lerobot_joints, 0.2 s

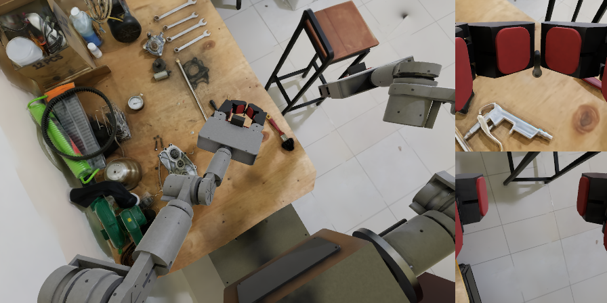R joints 53 65 121 102 110 -63 -118, 439 -497 227, 26 -30 -92, -23 -94 24, 106. L joints -41 110 55 -83 -1 2 -161, 548 -189 162, 49 -58 -65, -77 -63 -1, 2. Camera 292 40 1056, 15 -9 -98, -49 -87 1
{"right_j1.pos": 53.3, "right_j2.pos": 64.7, "right_j3.pos": 120.6, "right_j4.pos": 102.1, "right_j5.pos": 110.3, "right_j6.pos": -62.5, "right_j7.pos": -118.0, "right_grip.pos": 100, "left_j1.pos": -40.9, "left_j2.pos": 110.0, "left_j3.pos": 54.9, "left_j4.pos": -83.4, "left_j5.pos": -1.3, "left_j6.pos": 2.1, "left_j7.pos": -161.3, "left_grip.pos": 1}

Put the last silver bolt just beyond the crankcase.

{"right_j1.pos": 53.3, "right_j2.pos": 64.7, "right_j3.pos": 120.6, "right_j4.pos": 102.1, "right_j5.pos": 110.3, "right_j6.pos": -62.5, "right_j7.pos": -118.0, "right_grip.pos": 100, "left_j1.pos": -40.9, "left_j2.pos": 110.4, "left_j3.pos": 57.7, "left_j4.pos": -81.8, "left_j5.pos": -1.9, "left_j6.pos": -1.3, "left_j7.pos": -163.1, "left_grip.pos": 0}
